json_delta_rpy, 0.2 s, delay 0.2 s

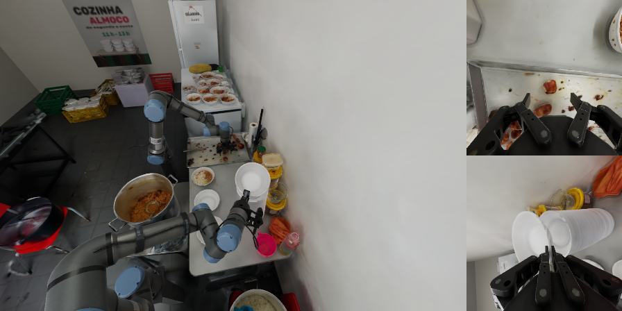R 573 -245 396, 42 77 -48, -26 -41 -88, 7. L 536 339 72, 0 0 -100, -99 -10 0, 87. Camera 430 -664 1149, 11 67 -73, 99 -17 0

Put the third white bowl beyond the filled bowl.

{"right": {"position": {"x": -72.7, "y": 33.0, "z": 1.2}, "rotation": {"roll": -1.5, "pitch": 1.7, "yaw": 0.8}}, "left": {"position": {"x": 0.3, "y": 0.0, "z": 0.1}, "grip": 0.99}}
